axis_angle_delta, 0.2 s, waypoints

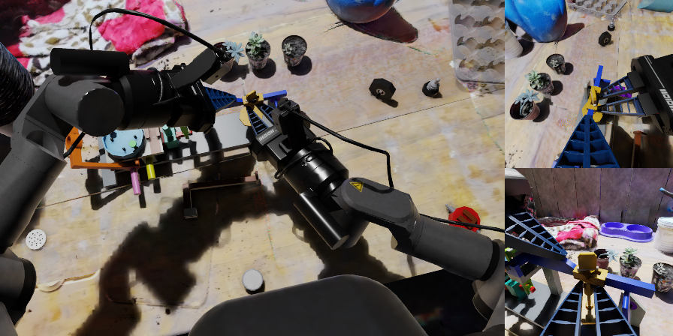R 495 -84 113, 89 40 -23, 40 -91 -1, 13. L 501 -40 154, 21 -76 -61, -97 -26 0, 0. Camera 144 -7 841, 30 -6 -95, -21 -98 0

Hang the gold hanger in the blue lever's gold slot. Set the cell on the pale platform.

right position: 0.0 0.0 0.0; rotation: -0.93 0.25 -0.28 0.1; gripper: 2.0
left position: -0.1 0.2 -0.3; rotation: 0.73 0.50 -0.46 0.4
